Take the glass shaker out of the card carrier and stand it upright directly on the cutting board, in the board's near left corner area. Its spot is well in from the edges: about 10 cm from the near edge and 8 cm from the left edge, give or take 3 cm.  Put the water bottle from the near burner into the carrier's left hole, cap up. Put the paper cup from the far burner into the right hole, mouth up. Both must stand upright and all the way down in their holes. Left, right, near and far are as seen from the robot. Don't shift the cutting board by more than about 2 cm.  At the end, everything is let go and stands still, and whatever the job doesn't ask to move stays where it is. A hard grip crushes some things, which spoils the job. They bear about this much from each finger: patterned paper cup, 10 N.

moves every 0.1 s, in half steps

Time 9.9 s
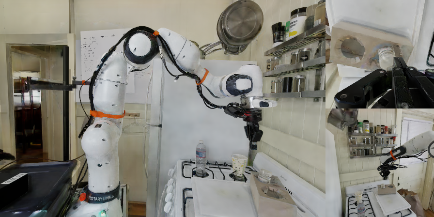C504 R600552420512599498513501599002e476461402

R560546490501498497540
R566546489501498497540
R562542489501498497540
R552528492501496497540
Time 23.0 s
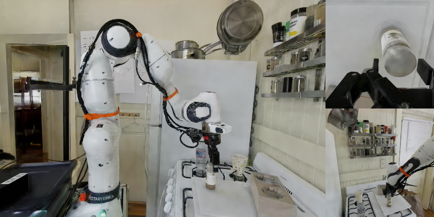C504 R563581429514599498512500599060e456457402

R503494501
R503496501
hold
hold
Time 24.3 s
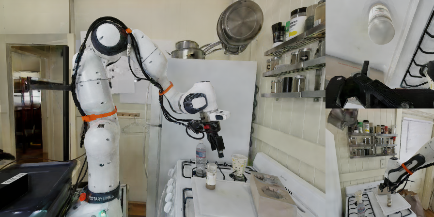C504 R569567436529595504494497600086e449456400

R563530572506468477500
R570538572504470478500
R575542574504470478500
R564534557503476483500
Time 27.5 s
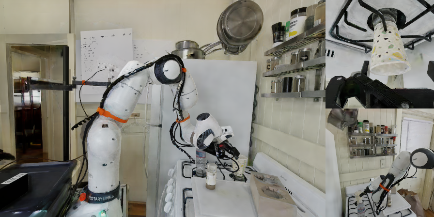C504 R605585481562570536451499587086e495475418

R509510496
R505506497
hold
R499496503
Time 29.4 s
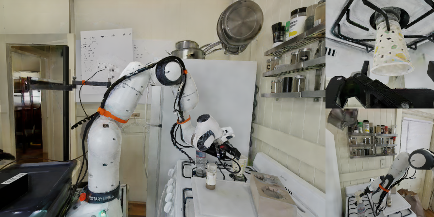C504 R607585481563569536451500587086e496476419

R495502498
R496502497
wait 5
R512516505
R521534510
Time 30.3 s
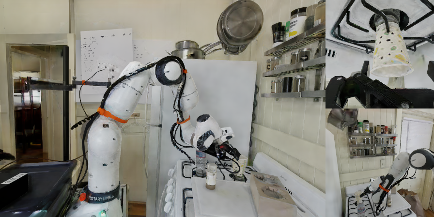C504 R606586481562570535451500587086e496476419

R537554520
R551570526
R554566527
R557558530
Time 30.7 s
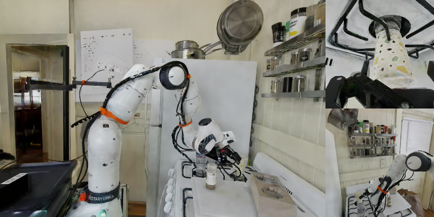C504 R609593482561571535451499587086e500480421

R557548530
R549534527
R548528525
R546524524
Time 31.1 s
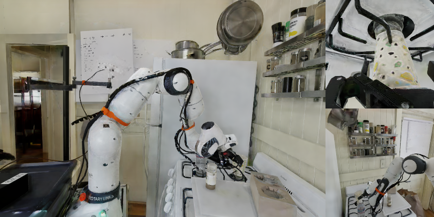C504 R613597485562570535451499587086e504485423

R542524521
R536522518
R533520517
R533520517
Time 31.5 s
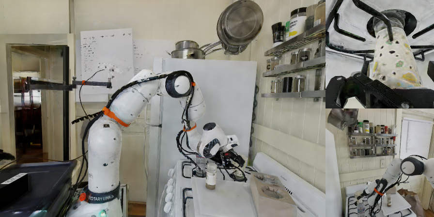C504 R616597486562570535451499587086e506487424

R535520516
R532520515
R531520513
R529520513
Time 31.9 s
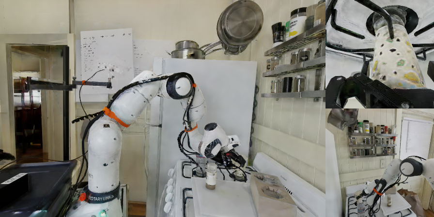C504 R618598487562570536451499587086e507488425

R525518510
R522516509
R520516508
R517516507
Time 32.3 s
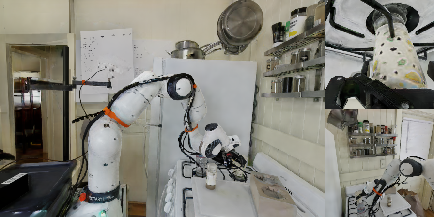C504 R619598488562570536451499587086e507489425

R517516507
R514516506
R511512504
R508504503
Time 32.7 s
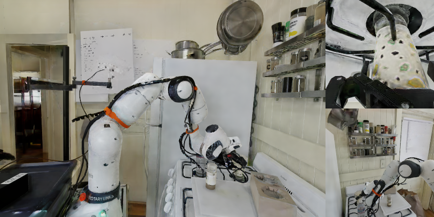C504 R621601489562570535451500587086e508492426

R504498500
R502494499
R497494499
R497496499
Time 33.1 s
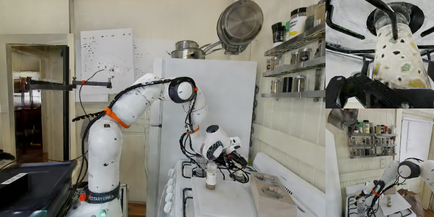C504 R622601489562570535451500587086e509492426

R496496497
R496498497
R495498498
R495500498
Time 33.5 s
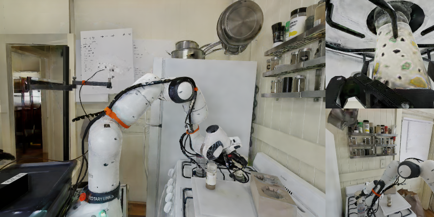C504 R622600489563569536451500587086e509492426

R495500498
R495500498
R495500498
R495500498
R497498499
hold
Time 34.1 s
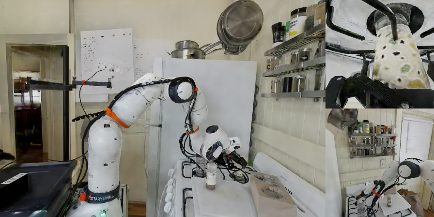C504 R621601489563569535451500587086e509492426

hold
hold
hold
hold
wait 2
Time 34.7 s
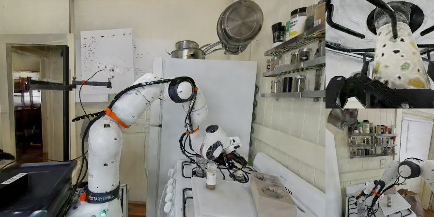C504 R621600489563569536451500587086e509492426

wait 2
R497502499500500500492
R500502500500500500492
R500500500500500500493
hold
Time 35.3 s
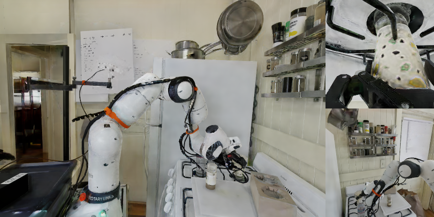C504 R621600489563569535451500587078e508492426

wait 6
R501492502
R503484501
R503476501
R501472502
R500466500
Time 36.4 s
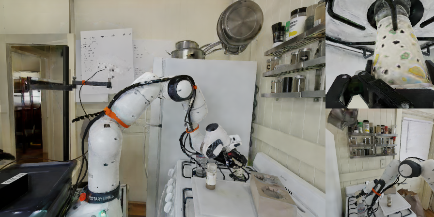C504 R622596489564568536451500587078e508490426

R497460499
R495450498
R494440496
R492426497
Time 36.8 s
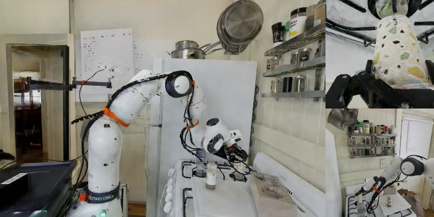C504 R623589489564568536450501587078e505486424

R491414496
R489404483
R487398470
R483416444501508506500
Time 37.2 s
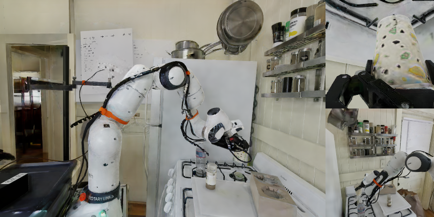C504 R623574488564568536451501587078e499479421

R479438421501512506500
R476458407500514504500
R473474402500516504500
R474480399500516504500
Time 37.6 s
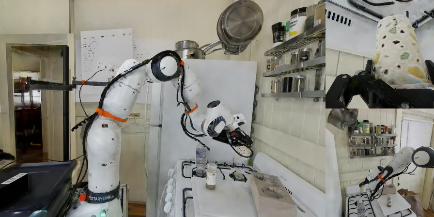C504 R621566476566568531456501590078e492472416

R474480399500518504500
R481482427502514504500
R481482427504514503500
R482482424504514503500
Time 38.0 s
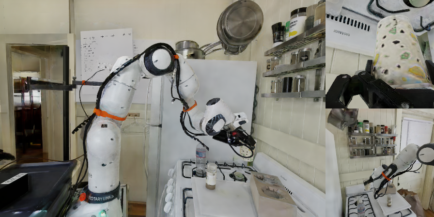C504 R618564463567569526462501593078e487468412

R482480411504516503500
R486484431503514501500
R485484429503514501500
R484484428504514500500
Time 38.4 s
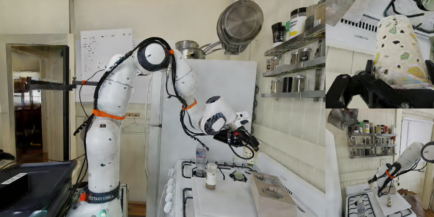C504 R617562451568570522468501595078e483465409

R483484417504516500500
R487486433504514500500
R486488431504514498500
R487488428504514498500
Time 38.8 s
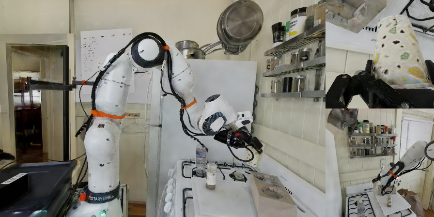C504 R614561440569570517475501597078e479463406

R487490415504516498500
R490490431504514498500
R491490428504514498500
R490492427504514498500
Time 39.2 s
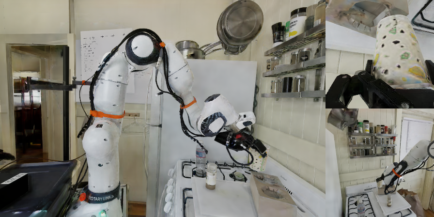C504 R612561428570570513481501598078e476461403

R489492416504516498500
R492492435503514496500
R490494436503512496500
R491494433503514496500
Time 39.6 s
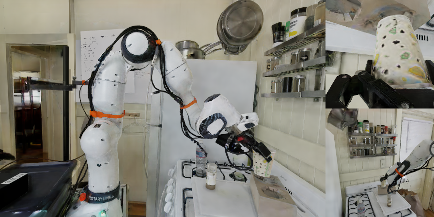C504 R610561416571570508488501599078e474461401

R490496418503516496500
R494494434501512497500
R495496436501512497500
R496498442503510496500
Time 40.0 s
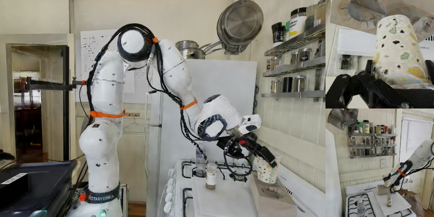C504 R609562405571570503495501600078e473460399

R496498444503510496500
R497498445503510496500
R499498462501508497500
R501496475501504497500
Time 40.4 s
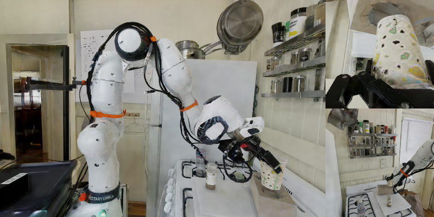C504 R607563397571570500500500600078e472460398

R502494481501504497500
R504494480
R504494478
R504494476500504496500
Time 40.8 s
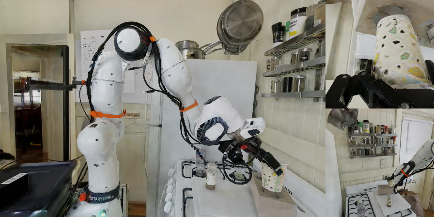C504 R607564394571571498502500600078e472460397

R504494478502504495500
R505494484
R505494488
R508494494
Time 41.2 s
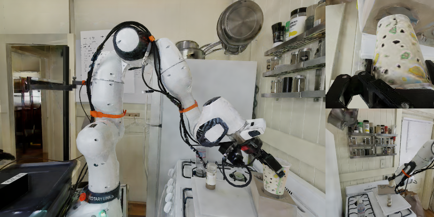C504 R606564391571570497503500600078e472460397

R509494500
R509492504
R509492504
R509492504
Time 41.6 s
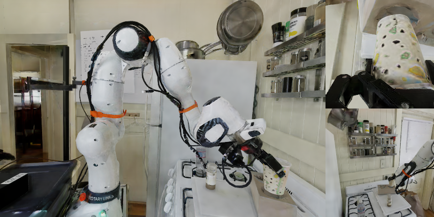C504 R606563391572570497503500600078e472460397

R508494503
R507496501
R506498499
R506500499
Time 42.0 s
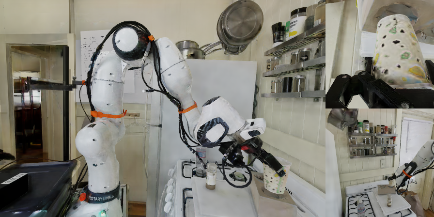C504 R606563392572569498503500600078e472460396

R506500499
R506500499
R505500502
R504502500
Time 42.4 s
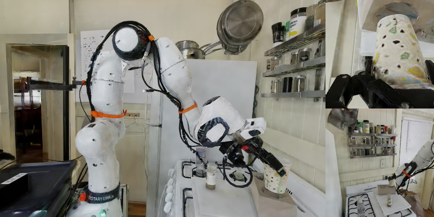C504 R607562391573569498503500600078e472460396

R503504501
R503504501
R503504501
hold
hold
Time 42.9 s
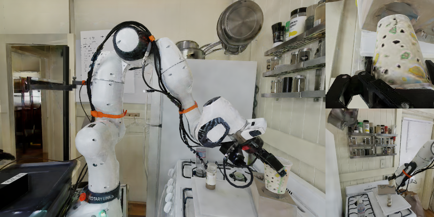C504 R607563391572569498503499600078e473460396

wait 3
R499510503
R497522504
R499542503
R501556502
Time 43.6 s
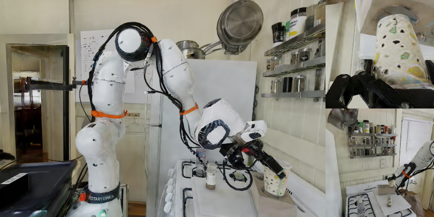C504 R607566392572569498504499600078e475461396

R500566500
R498564496
R499552494
R498542492
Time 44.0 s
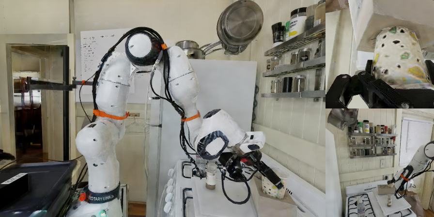C504 R607575393572570499504497600078e482464396

R497532490
R498524492
R498518492
R498516492
